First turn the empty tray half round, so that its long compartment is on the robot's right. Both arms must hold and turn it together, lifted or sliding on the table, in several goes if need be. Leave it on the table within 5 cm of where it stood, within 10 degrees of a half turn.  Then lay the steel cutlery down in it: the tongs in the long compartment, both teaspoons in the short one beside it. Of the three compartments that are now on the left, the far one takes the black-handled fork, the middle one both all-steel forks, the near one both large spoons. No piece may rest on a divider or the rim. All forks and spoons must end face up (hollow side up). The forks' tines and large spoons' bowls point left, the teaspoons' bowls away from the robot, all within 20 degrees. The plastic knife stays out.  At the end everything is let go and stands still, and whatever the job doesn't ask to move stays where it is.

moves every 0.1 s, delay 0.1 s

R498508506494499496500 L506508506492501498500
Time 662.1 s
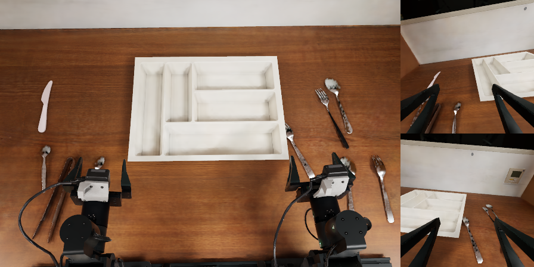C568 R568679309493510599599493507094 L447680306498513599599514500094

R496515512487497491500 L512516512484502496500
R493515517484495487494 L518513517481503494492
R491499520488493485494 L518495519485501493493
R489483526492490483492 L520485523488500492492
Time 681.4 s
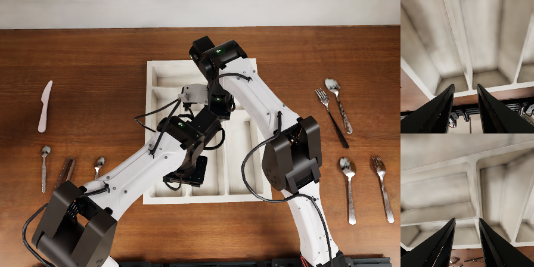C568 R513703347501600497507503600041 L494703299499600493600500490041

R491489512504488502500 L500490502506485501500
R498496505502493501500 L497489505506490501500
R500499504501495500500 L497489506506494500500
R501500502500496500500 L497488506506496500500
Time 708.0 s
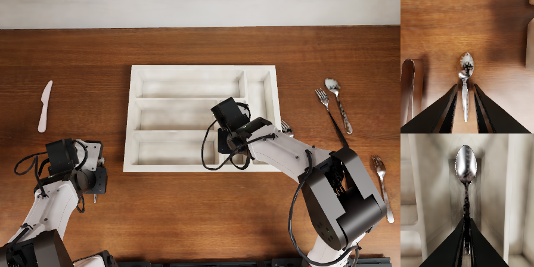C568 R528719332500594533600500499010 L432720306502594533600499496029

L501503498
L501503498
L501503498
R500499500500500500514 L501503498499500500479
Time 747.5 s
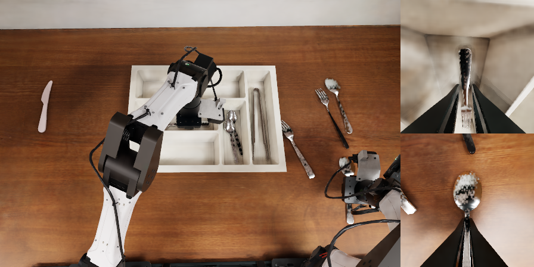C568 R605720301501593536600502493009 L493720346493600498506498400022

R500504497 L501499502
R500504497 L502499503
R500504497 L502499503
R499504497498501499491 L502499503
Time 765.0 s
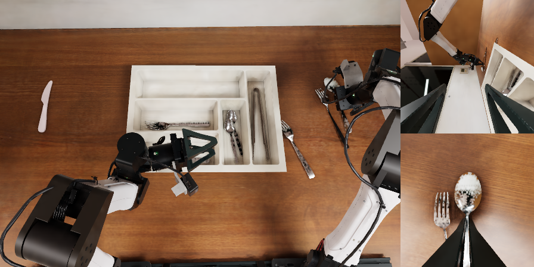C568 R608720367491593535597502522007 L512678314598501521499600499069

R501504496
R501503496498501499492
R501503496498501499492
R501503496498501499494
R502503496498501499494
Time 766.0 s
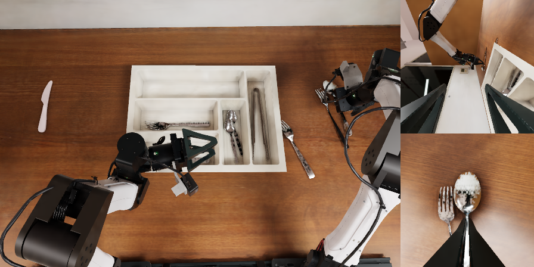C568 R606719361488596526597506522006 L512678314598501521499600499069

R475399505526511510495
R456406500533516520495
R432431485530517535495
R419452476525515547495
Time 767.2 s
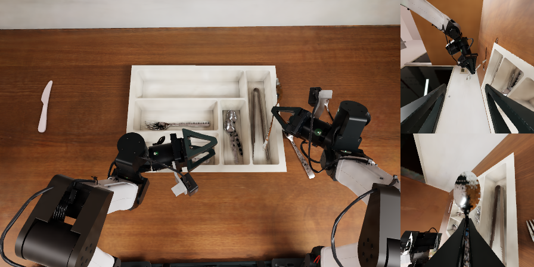C568 R543685341421522557540589521006 L512678314598501521499600499069

R420472454470464536495
R425476455467463527495
R440483464474473517495
R453487476483482509495
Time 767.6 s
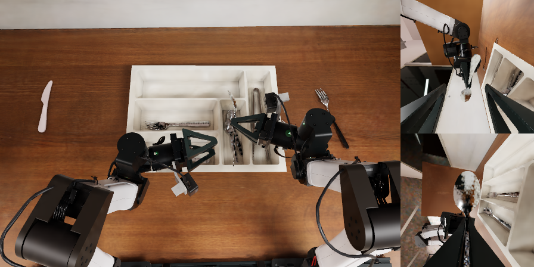C568 R517681327402503522505600505006 L512678314598501521499600499069

R466488489492492505495
R471487496499496503495
R482486503502499503495
R491484507504501503495
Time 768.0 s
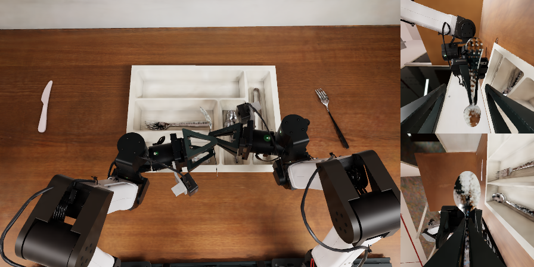C568 R507682321401503512502600495006 L512678314598501521499600499069

R497483510505502503495
R497482509505501502495
R497483507505500502495
R497483507505500502495
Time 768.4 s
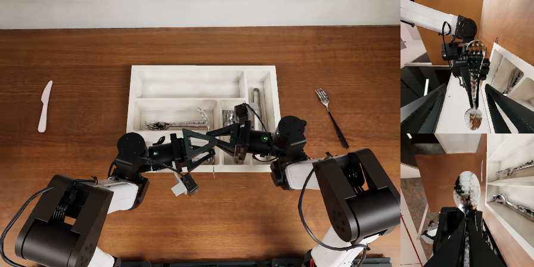C568 R507683322401503514502600494006 L512678314598501521499600499069

R497483506506500502495
R498485505505500502495
R499488502504500501495
R500491501503500501495
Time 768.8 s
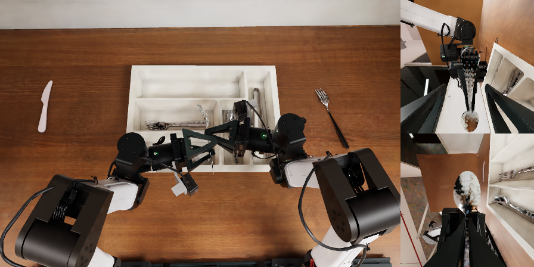C568 R506680324401501514501600497006 L512678314598501521499600499069

R500492500
R500495500
R500496500
R500498500
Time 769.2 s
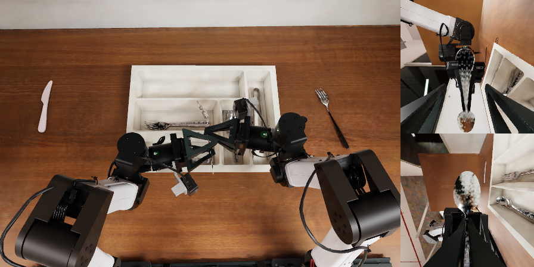C568 R506679324401500514500600498006 L512678314598501521499600499069

hold
hold
hold
L500500500500499500460
L500500500500499500460
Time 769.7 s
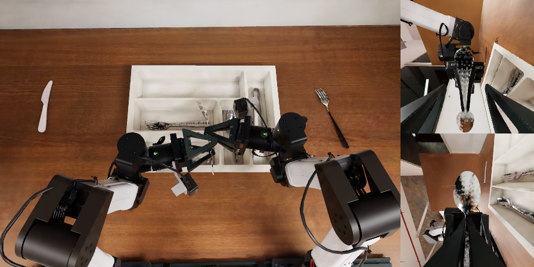C568 R506678324401500514500600499006 L512678314598501521499600499048

L500500499500500500460
L500500499500500500470
L500500499500500500482
L500500499500500500490
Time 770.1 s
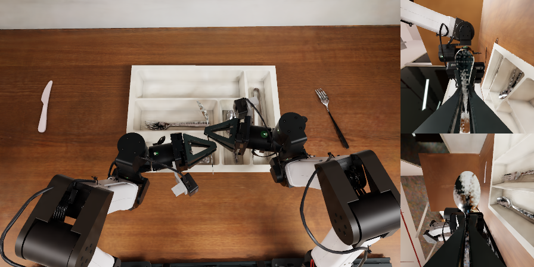C568 R506678324401500514500600499006 L512678314598501521499600499010

L500500499500500500490
L500500499499500500490
R500500500500500500525
R500500500500500500525
R500500500500500500516
hold
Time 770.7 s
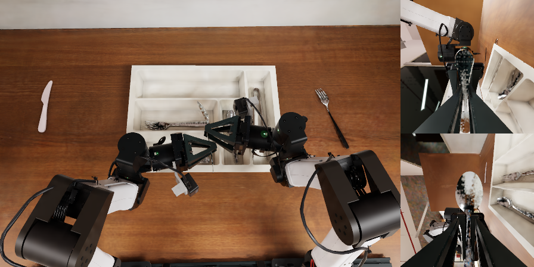C568 R506678324401500514500600499029 L512678314598501521499600498010

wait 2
R518498503501500500500 L486496498495497500490
R536495506503501500500 L472493496490494501490
R560497511510512494500 L473495498480489503490
R575502510517522488500 L480499503473485505490
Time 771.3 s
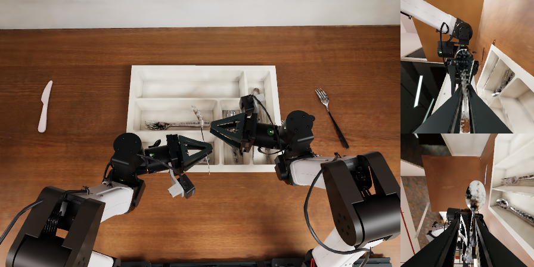C568 R515676328402501520501600500029 L507679313596508526497598483010

R579511506524527478500 L487506507469483508490
R577520508526529470500 L488506515469480511490
R576527511525526461500 L488502522471478515490
R578532514523524454500 L490499524472478517490
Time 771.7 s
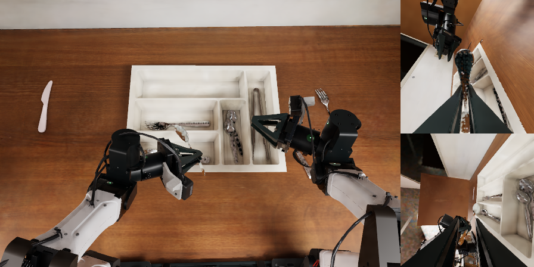C568 R540679330416520550526596507029 L503687312587538532489577438010

R581532517519516446500 L490501524472478522490
R585525523516510441500 L489505525471477526490
R587522524510500438500 L488508526473478531490
R589526521502493438500 L487513526473478534490
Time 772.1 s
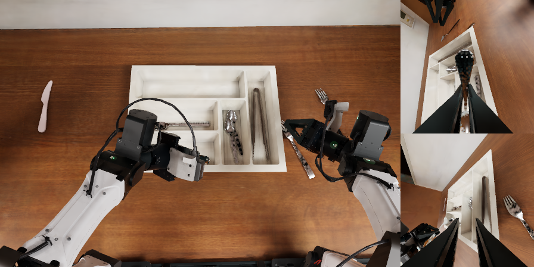C568 R565687334444553563571570504029 L500690314563574523486541410010

R589533517493484441500 L486513526477480538490
R589538513485478444500 L486513526479482541490
R584543512483473451505 L487513528485486541490
R580547512481470457505 L489515532489489540490
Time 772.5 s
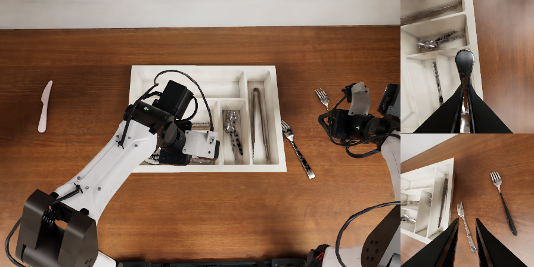C568 R590694340473584547596525512031 L496695317520598500489502401010

R559545506486477470500 L495513534497492529490
R539539503491484480500 L501511536503494518490
R521526497495490490500 L501504525505496509490
R513517498497495495500 L500501515503498504490
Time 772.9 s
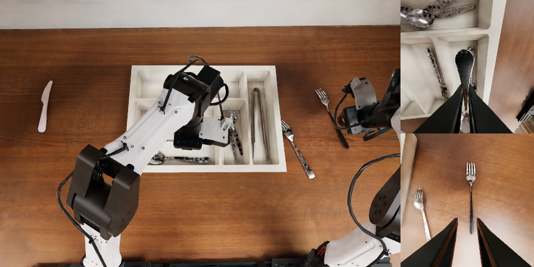C568 R603704343488593535596501529034 L496699325495600498496498400010

R508514496497498499500 L500500508
R506514496496499501500 L501501506
R505514495496500501500 L502503505
R505514496496500502500 L502503505
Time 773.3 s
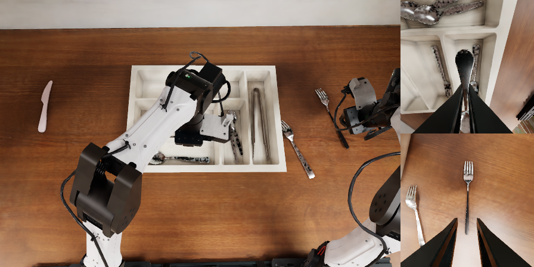C568 R605704343490593535595499531034 L495698326494600499496499400010

R504513495496500502500 L501503504
R502508497 L501501502
R500503498
hold
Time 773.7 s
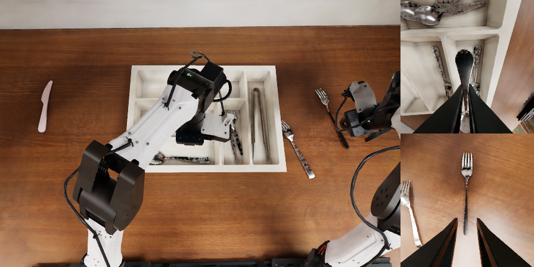C568 R606707342489594531595501531034 L496699327494600498496498400010

hold
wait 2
R497510498500501501500 L496512499
R496520495500502501500 L493524498
R495530492 L490536494
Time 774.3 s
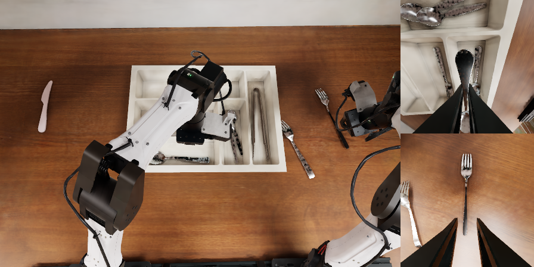C568 R607707344491593535595498531034 L497701328496600501496501400010

R491539485496503503500 L488542490497501502490
R492538486495503503500 L490539492497501502490
R492533488495503503500 L490538493496501502490
R493526490496502502500 L491531494497500502490
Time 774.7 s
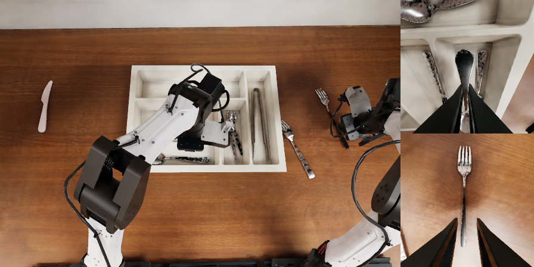C568 R606715343491593534595499530034 L496711327496600501496501400010

R494521490497502502500 L491525495497500502490
R494516490497501502500 L492516494
R493514489497501502500 L492511494
R493512489497501502500 L492509494
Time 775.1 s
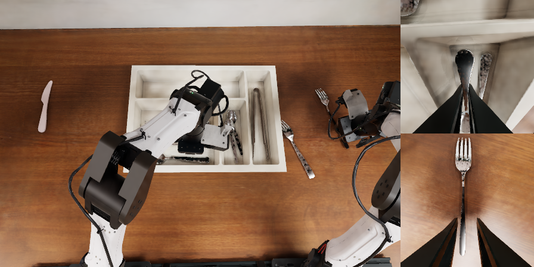C568 R607718343491593534595499530034 L496717327495600500496500400010

R493512489497501502500 L492508494
R493511490497501502500 L492508494
R493511490497501502500 L493506496
R494508492497501501500 L496503498
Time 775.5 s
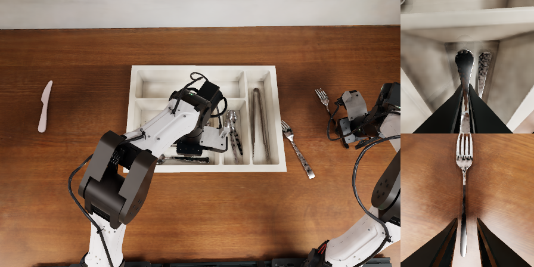C568 R606720342490594533596500530034 L495718326494600498496498400010

R496505496 L498502499
R497504496
R497504496
R497504496
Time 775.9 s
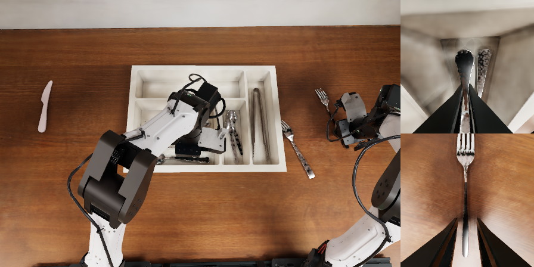C568 R606720342490594533596500529034 L494719326494600498496498400010

R497504496
R497504496499500500475 L500499500500500500514
R497504496499500500475 L500499500500500500509
R498503496498500499488 L500499500500500500506
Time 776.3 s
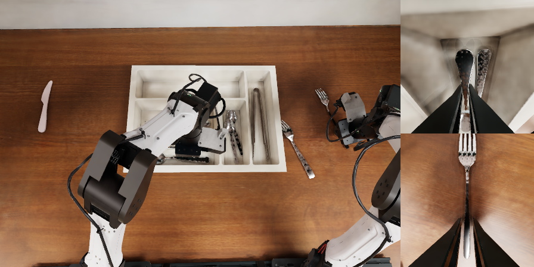C568 R605720342488593534596502529010 L494719326493600498496498400020

R500503495
R500503495
R500503495
R500503495
R500503495498500498490
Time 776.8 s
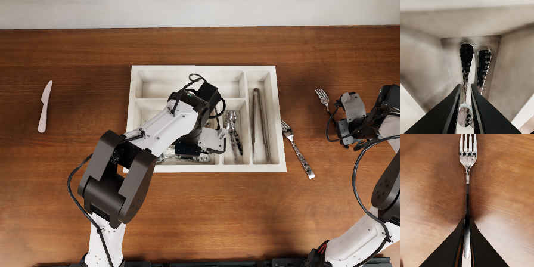C568 R605720342488593534596502529010 L494719326493600498496498400019

R500503495498500499490
R500503495498500499491
R500503496498500499491
R500503496498500499491
R500481497499500498491 L501480502501500499500
R501460497500500498491 L501460503
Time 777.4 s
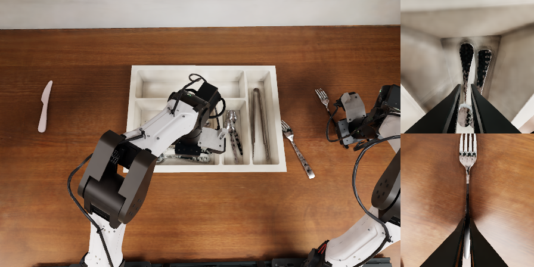C568 R605720341488593533596502529009 L493718325492600497496496400019

R496433499505503499491 L505434508506500494500
R494409509514505499491 L511413516513500487500
R475409512526512509491 L513420513521502473508
R455420508533518520491 L515436510526505461508
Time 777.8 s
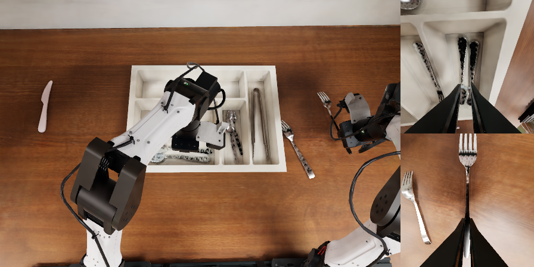C568 R602704337488592536597504523009 L494700327500600504496504400022

R430446494529518536491 L511460496524510458512
R416467483521514548491 L511479484520516460508
R412474481514509556491 L514488480521521462511
R411472479509504560491 L516487480524524464508
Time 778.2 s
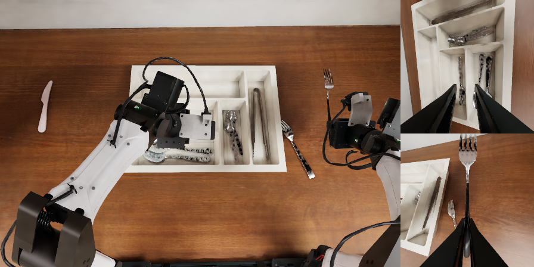C568 R581694334469569565594532511009 L495691330543584533497538408037

R411469478502496561491 L517485479527526467511
R411469475495490561491 L517484478529528470508
R412470473487483558491 L516486477530529474510
R414472469481478555491 L515487477531529478507
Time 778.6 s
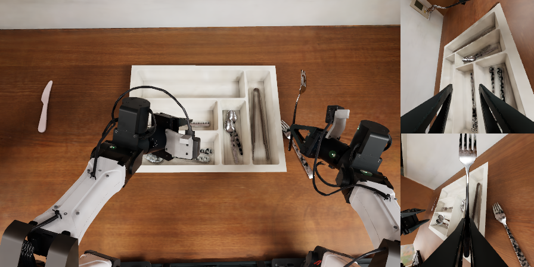C568 R555687330435536566562576519009 L497688329574549546497571429051

R419475468475473549491 L514488476532529482510
R423483466467468543491 L513494476530528485507
R426484466465466533491 L512496476532528489510
R428484466465465525491 L512494477534528492507
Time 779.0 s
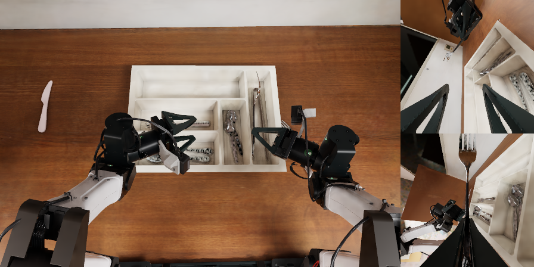C568 R529680322408508538516597518009 L500682327591514540499595469064

R441487474474474515491 L521492481527523496505
R453489485483484509491 L529492485520518498500
R465489494493494505491 L523490491513511499500
R469490500500498503491 L516490496508507499500
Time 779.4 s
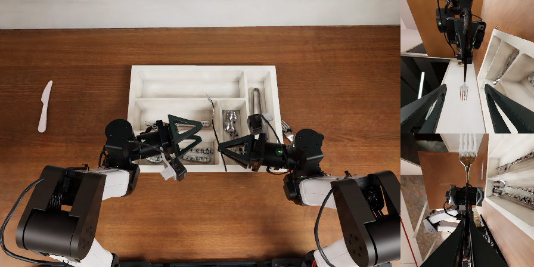C568 R511680312401502512501600497009 L506680324597502525499600495068

R480489507503502502491 L508492498504504499500
R489488511504503502491 L507493499503504499500
R495486513506503502491 L507494499502504499500
R495487511506502502491 L507494499502504499500
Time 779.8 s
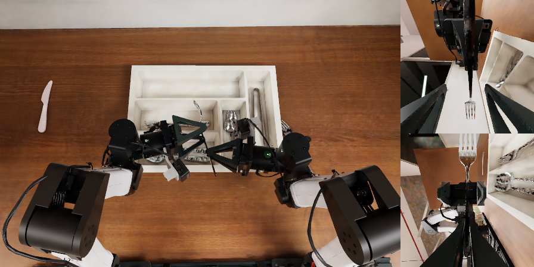C568 R507681311401502512501600494009 L507680324597502524499600497068

R495487510506501501491 L505495498502503499500
R495486510506501501491 L503497499
R496489507505501501491 L502499499
R498491503505501501491
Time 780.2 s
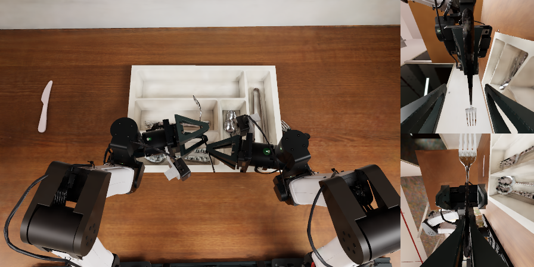C568 R506679314401501513501600496009 L508678323598501522500600499068

R499494501504500501491
R500494501503500501491
R500495501
R500497500
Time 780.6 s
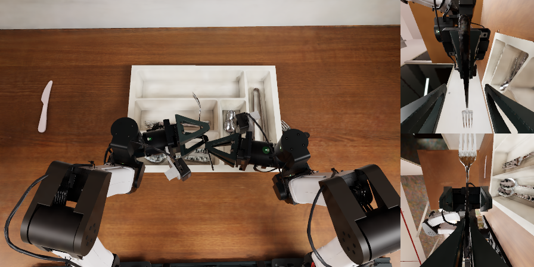C568 R506679314401500514500600498009 L508678323598500521500600499068

R500498499
R500498499
hold
hold
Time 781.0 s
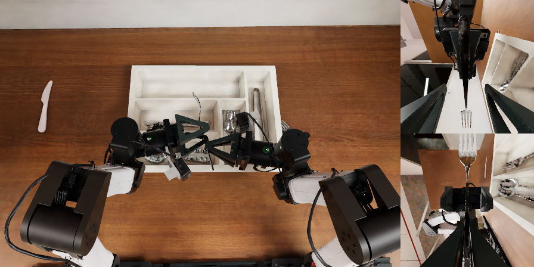C568 R506678314401500514500600498009 L508678323598500521500600498068

hold
hold
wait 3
L500500501500500500460
L500500501500500500460
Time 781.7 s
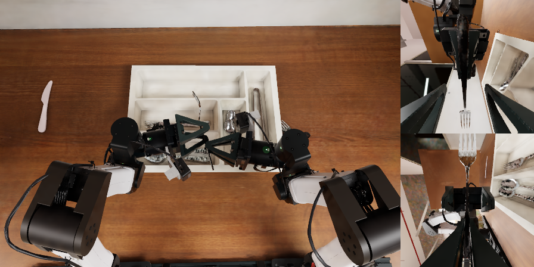C568 R506678314401500514500600499009 L508678323598500521500600498048

L500500500500500500460
L500500500500500500470
L500500500500500500483
L499501500499499500494
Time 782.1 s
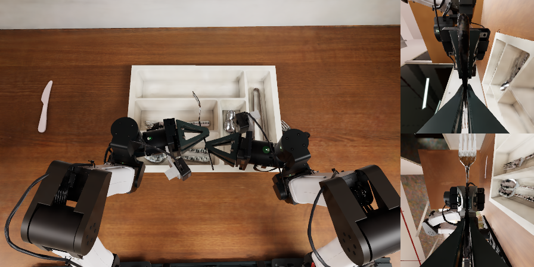C568 R506678314401500514500600498009 L508678323598500521500600499006

L499501500499499500494
L499501500499500500494
R500500499500500500521
R500500500500500500521
R500501500500500500515
R500502500
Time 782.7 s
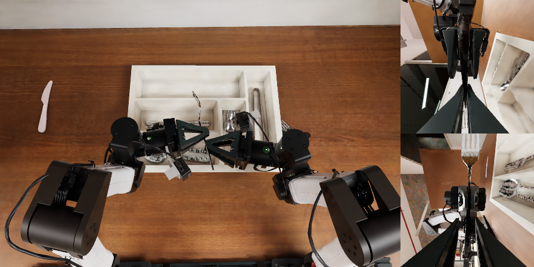C568 R506677314401499514499600500029 L508678323598500521500600498006

R500503500
R500503500
R516500503500500499500 L486500504494495501494
R532497506502501499500 L472499509488490501494
R549497505509510495500 L472498523479480504494
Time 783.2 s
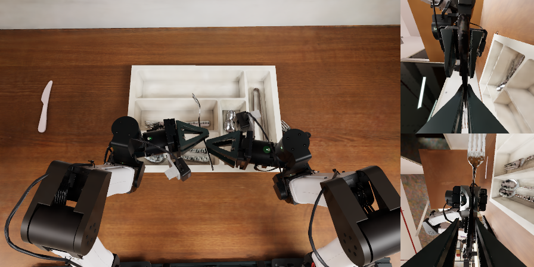C568 R509677316401500515500600500029 L505681324597504524499599488006

R557499501516517491500 L478498534473473506494
R553506495521520484500 L485501545471469511494
R547511497522521479500 L485499557472466515494
R543515500523521474505 L485501559474465520494
